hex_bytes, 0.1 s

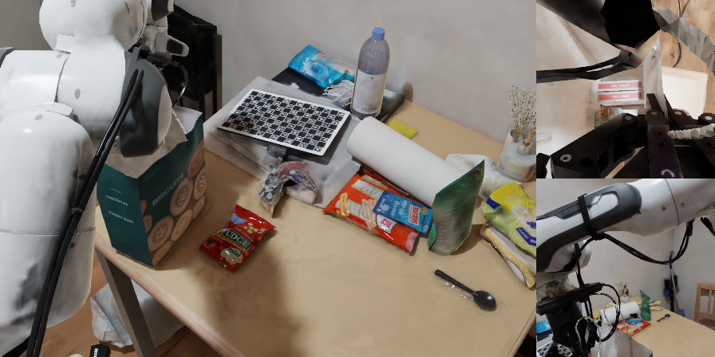R -273 721 819, -19 85 -49, -87 9 49, 4. Camera 971, 0 72 70, 100 0 0

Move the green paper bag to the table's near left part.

7E580E8397FA809800FFF
